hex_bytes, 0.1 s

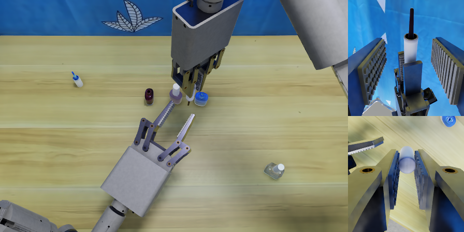R 44 549 249, -4 99 -16, 78 13 61, 13. L 21 595 208, 54 -18 82, -83 6 56, 40. Camera 777, 2 95 33, 100 -2 0

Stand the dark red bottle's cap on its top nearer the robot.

800800800800800800FFF81081287A8008008007C2
